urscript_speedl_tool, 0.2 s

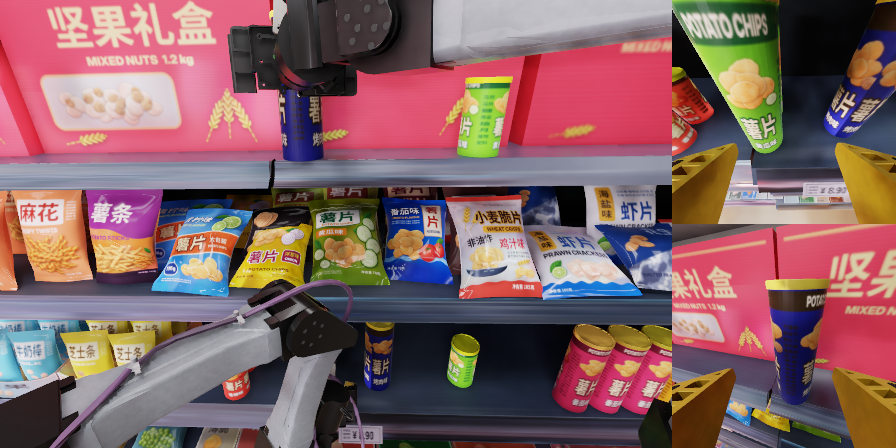R -58 -20 461, -23 5 97, 97 2 23, 92. L -40 613 497, 4 34 94, 100 1 -5, 93. Camera 385, -1 40 92, 100 2 0

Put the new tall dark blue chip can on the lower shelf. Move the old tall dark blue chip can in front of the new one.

speedl(in_tool([0.012, 0.003, 0.000, -0.01, 0.00, 0.00]), a=5) # right
rq_move(0) # right
speedl(in_tool([0.041, 0.135, 0.002, -0.05, 0.30, -0.01]), a=5) # left
rq_move(1) # left
